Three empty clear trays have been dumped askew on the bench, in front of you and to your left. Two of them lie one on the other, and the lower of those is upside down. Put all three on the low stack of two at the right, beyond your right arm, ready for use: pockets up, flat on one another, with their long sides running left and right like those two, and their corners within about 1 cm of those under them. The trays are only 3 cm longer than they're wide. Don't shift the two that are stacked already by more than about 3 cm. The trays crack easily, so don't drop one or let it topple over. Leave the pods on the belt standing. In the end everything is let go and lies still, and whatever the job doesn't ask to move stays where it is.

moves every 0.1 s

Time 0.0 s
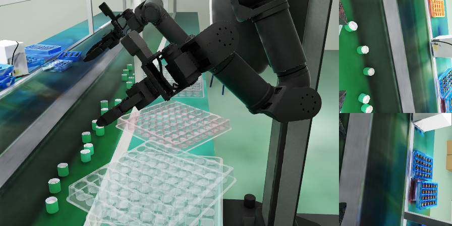C523 R410594604418557493491500600093e533584606 L454597459425560527534500594092e572585458

R508507499500498500460 L503501497499501499460
R516515499501496499460 L506503494499502498460
R530528499501494497460 L512505489498503496460
R538534498501492497460 L515507485497504495460
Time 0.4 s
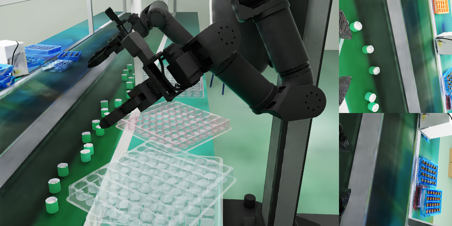C523 R418601602420558487483499599051e542586610 L457598457428563529537501593050e574583454

R546538498502491497463e553503528 L517508482496504494464
R550536497502490497473e555498529 L517508481496505494474
R553532497502490496486 L517508482497505494487
R555529494501491496495 L518508481497504494500
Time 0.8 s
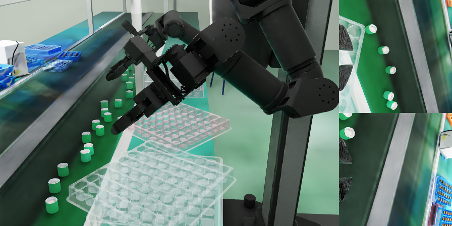C523 R437613599425561477469498595020e564585620 L464601450435570531544501590020e578579447

R555523493502491496500 L520507482496504494500
R557522492502491496500 L521506483496505494500
R557516491501491497500 L525504485497505494500
R560516491501491496500 L529502485497504495500
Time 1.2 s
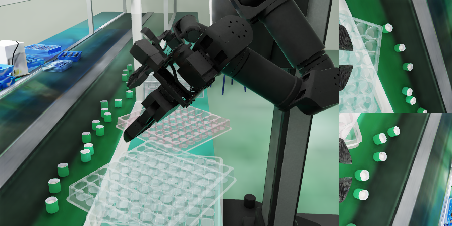C523 R459620595431565468456498590020e585578624 L473603444444576532550501586020e584573441

R560513491502491497500 L533500486497504495500
R560513491502491497500 L536499488497504495500
R561511490501491496500 L538498488497503495500
R561509491502492496500 L538498488497503495500
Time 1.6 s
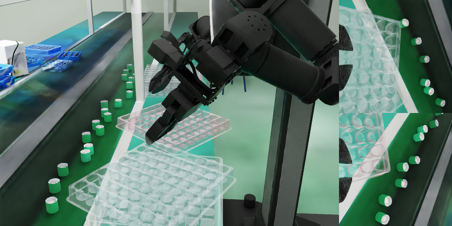C523 R482624590437567460445498583020e605565627 L487603439451581532556501583020e594566442

R560506491502492496500 L538498488497503495500
R562505489501492496500 L538498488497503495500
R559504490501492497500 L533498490498503496500
R558504491501492496500 L528498491498502496500e520480505
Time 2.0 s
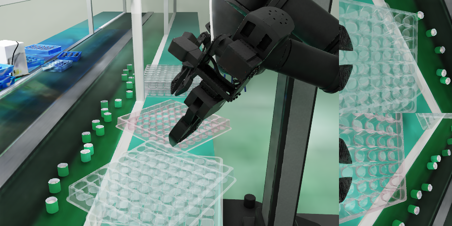C523 R505624585445569454435499576020e619547627 L501602436457585532560500580020e603560445

R548504494501494496500 L516500494e513484500
R539503495501496497500 L506500496
R526502496501497498500
R517502498
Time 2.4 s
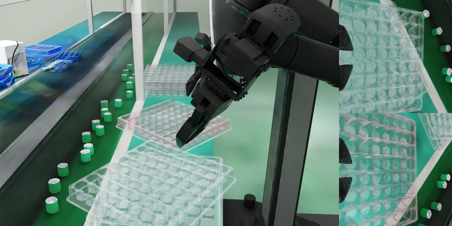C523 R519625582450572451431500572020e625535627 L504602434459586531560499580020e606556445

R507500500
R503500501
hold
hold
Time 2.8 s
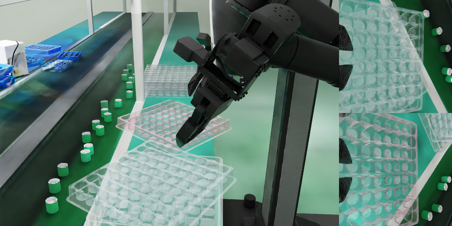C523 R521625582450572451430501572020e626533626 L504602435459586531560500580020e606556445

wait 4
R489506491501500499500 L493512507501500501500
R480512483502499498500 L486523513
R473510475501499499500 L483529518502501501500
R482504483 L490518513
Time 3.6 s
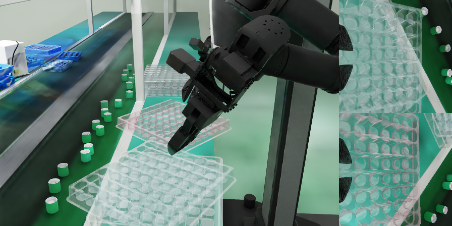C523 R514630577452575454431500572020e619546629 L499609439458585532560500580020e604559445

R482504482500499500500 L490519513502500501500
R480512480502499498500 L485524513
R473511475 L484529519503500501500e492506495
R483506483 L490518513e496500494
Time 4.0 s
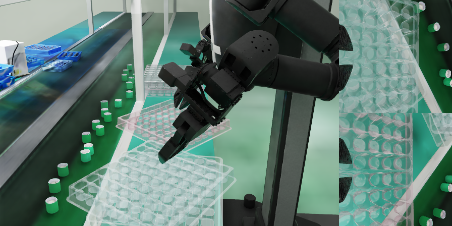C523 R506633570453576455430500572020e610559629 L493618444455583533560500580020e602561445

R485508485501500499500 L492519511
R482514482502500497500 L487525513501500501500
R477511477 L486527517
R480511482501499500500 L487525515
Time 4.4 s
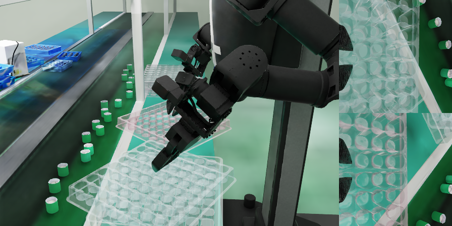C523 R499638564455578456430500572020e600569627 L488627448455583533560500580020e599564445

R485513486 L488522513501501501500
R490510489 L491516509
R494511492 L494514507e494503495
R495512494 L494512505e494502494
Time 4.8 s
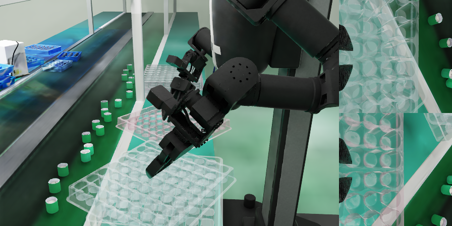C523 R495643560455578457430500572020e595574624 L485633451454582534560501580020e596566444

R496510495 L495511505
R498506497 L497507503
R498505497 L497505503
R498505496 L497505502
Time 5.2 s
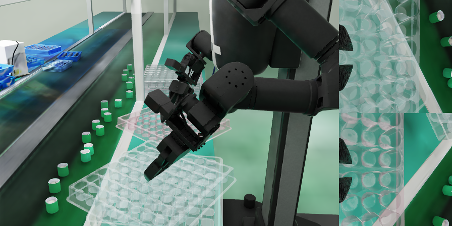C523 R493645559456578457430500572020e593575623 L484636453454582534560500580020e594567444

R498506496 L497506503
R498506497 L497506503
R498506497 L497506503
R498505497 L497506502
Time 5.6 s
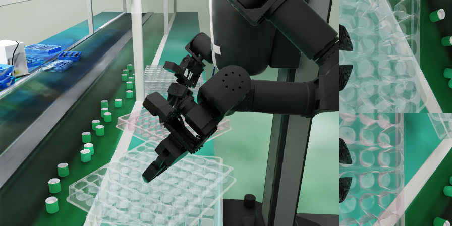C523 R492647559455578457430500572020e592576622 L483638453454582534560500580020e593568444

R499504497 L498504501
R500502499500500500480 L499502501501500500480
R500501499500500499480 L499501501500500500480
R500501500500500499488 L499501500500500499488
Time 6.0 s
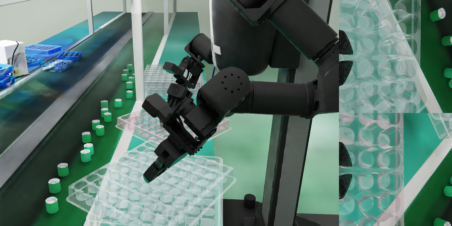C523 R492648558456579457430500572011e592577622 L482639454454582535560500580008e593568444

R500501500500500500490 L499501500500500500493
R501501500500500500490 L500501500500500500493
R501501499500500500490 L501501501500499500493
hold
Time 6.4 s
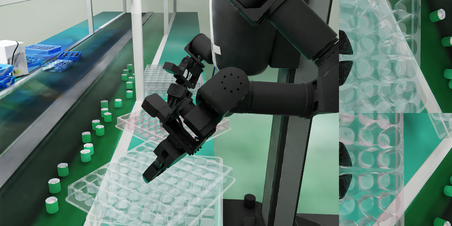C523 R492648558455578457430500572011e592577622 L482639454454582534560500580008e593569444

Le500498496
Le499498495
hold
hold
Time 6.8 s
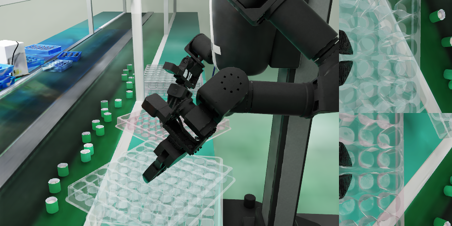C523 R492648558455578457430500572011e591577622 L482639454454582534560501580008e593568443

hold
R501494501500499499490
R501487503
R499475508501495500490
R496466512501492501490
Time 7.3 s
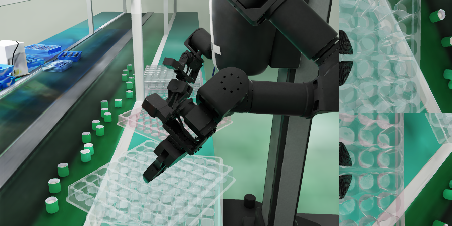C523 R493642560460580455427501568011e590575627 L482639454454582534560501580008e593568443

R493463522500488502490 L500495501
R494463528500485502490 L500490502500501500493
R496467538502486502490 L499481510500504500493
R499469539501488502490 L497474515500506501493
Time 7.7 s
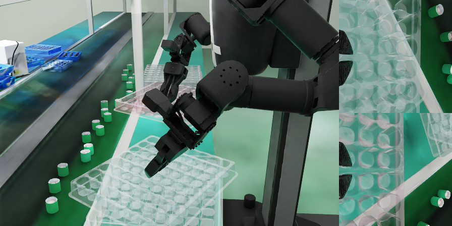C523 R493629571469579447414501552011e587567640 L483635457456582536562499578008e592567441

R508479544501495501490 L496478530500511502493
R516487547 L498486540499514502493
R527495549501506499490 L500492551500517501493
R531499551501511499490 L499495556500519501493
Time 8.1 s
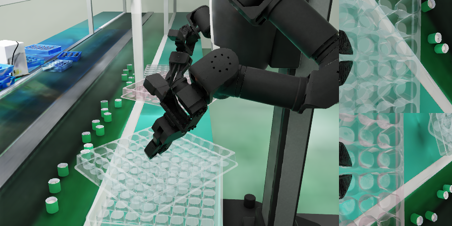C523 R500623589467579448415499553011e601554643 L484631474464582544576499565008e588566436

R535501551500513499490 L498496558500520501493
R536501552501513499490 L499496559500520501493
R536502553501513498490 L500496558500519501493
R535501551501513499490 L502496558500518502493
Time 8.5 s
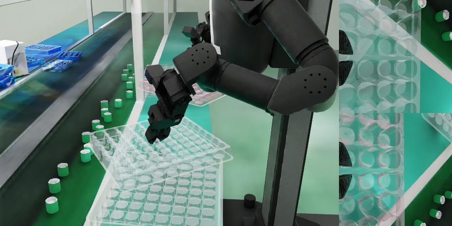C523 R514623608458579454426500567011e620542629 L486631497477583551591499542008e574569430

R533501552501513499490 L504497558501518502493
R533501552501513499490 L507497558501517501493
R527501553501514499490 L509499557500516501493
R522501553501515499490 L511498558501516502493
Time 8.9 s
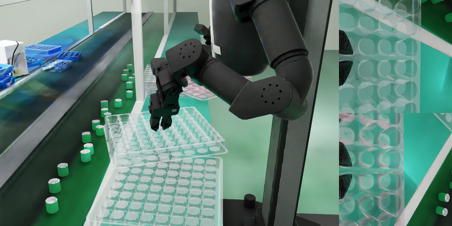C523 R526624629451579463440500580011e628537619 L490631519489582556598499521008e557574432

R509499553501516500490 L512499558501516501493
R499499554500517500490 L511499558501515501493
R488498555501518501490e493509511 L510500557501515501493
R483497555501519501490e490511514 L511502555501515501493
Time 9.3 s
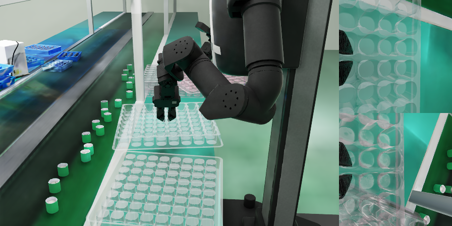C523 R526624651444580477463501593011e627540619 L496632541501582557600499500008e543580441

R482497554501519500490 L507508546501511501493
R481497555501519501490 L505514539501508501493
R480496555501519502490 L502521527500505501493
R480496555501519501490 L499524518500503501493
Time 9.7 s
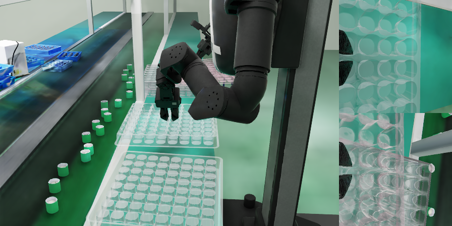C523 R520625673440580495492501600011e621547624 L499640554507582556599499489008e538584450

R481496547501516501490 L497522509
R483495539501513502490 L497518506
R490496521500507501490 L498511504
R495496507 L497506502
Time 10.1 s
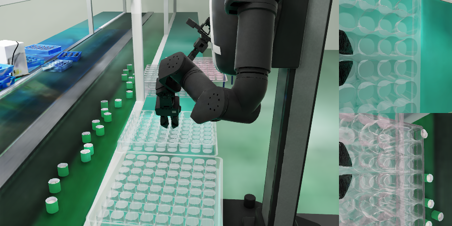C523 R516624686440580504507500600011e615553629 L499647556508583556599499489008e539585452

R498497501 L496502502
R499498500 L496501502
R499498500 L496499502501500501514
R499498501 L496498502501500501508
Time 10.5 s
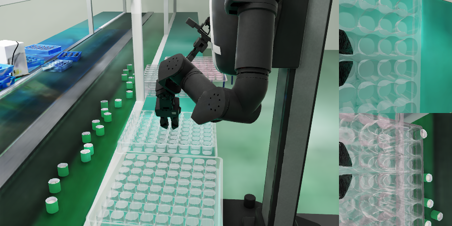C523 R515624686440580504507500600011e615553629 L499648556508582556599499488012e539585452

L496499501501499501506
L496498501
L496498501
L497498501
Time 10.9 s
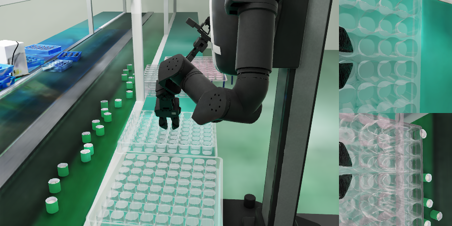C523 R515624686440580504507500600011e614553629 L499648556507582557599499489015e539585452

L498498501
L498499501
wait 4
R488501509 L499492495
R476501518500499501490 L499484489
R474500518 L499484487
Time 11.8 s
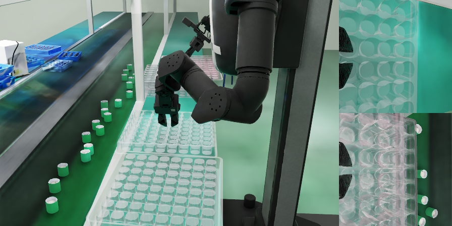C523 R510623691439579504506500600011e610554634 L498644554506582558599500489015e539584450

R473502516 L498485484
R470503515 L497483480
R473502512500499500490 L496486482
R476503508 L493488477500501497500
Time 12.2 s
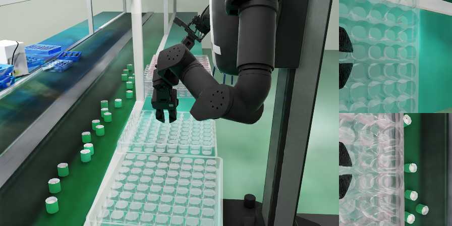C523 R499624697439579503505500600011e601555642 L497637548508581558599499489015e538581444

R477505506 L490488471500501496500
R477505504 L484489469499499498500
R485506502 L485492470500500497500
R491507500 L484495468500500496500
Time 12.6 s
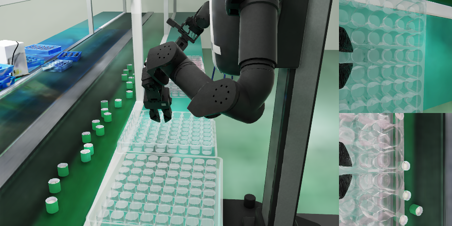C523 R491626699439579503505500600011e594556646 L491633537512580558599494488015e537577438

R493508500 L480498464499499497500
R495505500 L488499477
R498505500 L487501477499500498485
R499506500 L486501473500501496485
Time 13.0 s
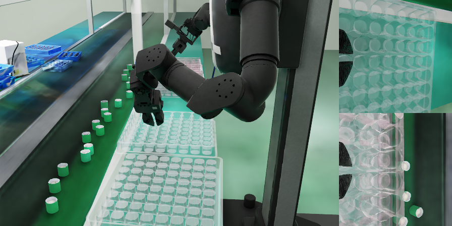C523 R490628699439579503505500600011e593557646 L485632527515580559599491487005e537574433

R500507500 L477503465500499497491
R500505500 L484502477
R500503500500500500514 L486502476499499498500
R500502500500500500505 L485501473500501497500
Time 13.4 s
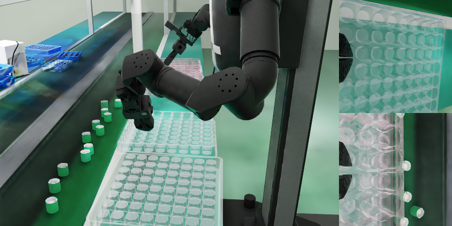C523 R490629699439579503505500600012e593558646 L480632519517579559598488487000e535571430

L477502465499500497500
R501502500 L485501477
R501502500 L486501477500499498500
L485500473501500497500
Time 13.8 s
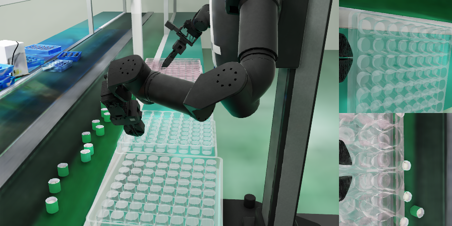C523 R490629699439579503505500600016e592558646 L472632508521577560598485486000e533569428

L478502465499499497500
L485501478
L486501478500500498500
L484500473500501496500
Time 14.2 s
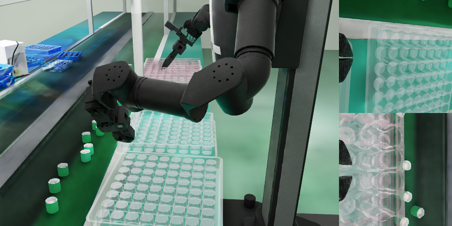C523 R490629699439579503505500600016e592558646 L465633498524577559597481486000e529567428

L478501466500499496500
L485500480
L487501480500500498500
L484500475500501497500
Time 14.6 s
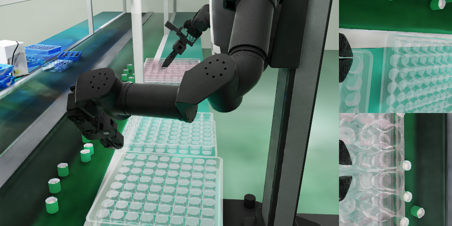C523 R490629699439579503505500600016e592558646 L459633488526576560596478485000e524565429

L480501471500499497500e479489501
L486501481e483489499
L490502480499500498500
L491501482
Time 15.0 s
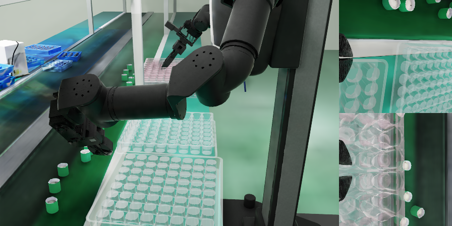C523 R490629699439579503505500600016e592558646 L453633480528575560596476486000e518562430

L490500485500500498500
L493500489
L494501491500500498500e488491501
L496501492e489490499
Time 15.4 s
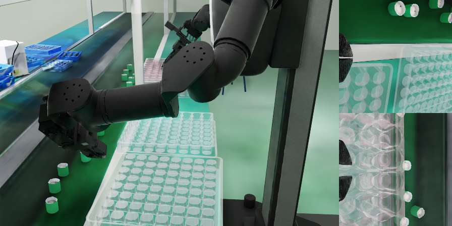C523 R490629699439579503505500600016e592558646 L449633476530574561595474485000e513560431

L497501490
L497501491
L498500493
L498500495500500498500
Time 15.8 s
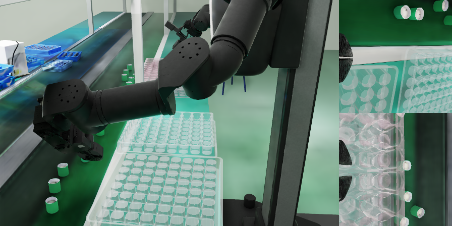C523 R490629699439579503505500600016e592558646 L448633473529574560595474486000e511559432

L498500495
L499501497e494493499
Le497494497
L502501496
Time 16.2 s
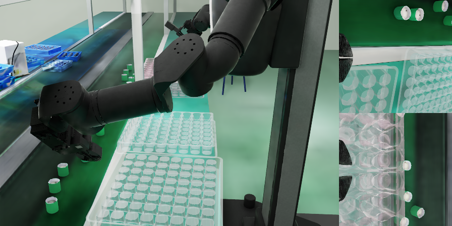C523 R490629699439579503505500600016e592558646 L447633473531573561595473485000e509557432

L501500497
L501500497
L501500497
hold
hold
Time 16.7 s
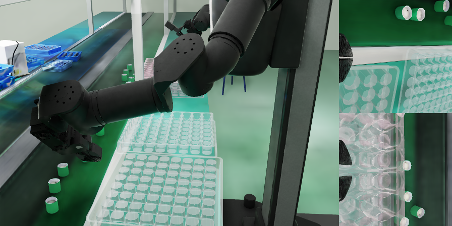C523 R490629699439579503505500600016e593557646 L447633472531574560595472485000e509557432

hold
R504496500 L499505501
R507491499 L498510503
R512484499 L498517508
R515479499 L497521510
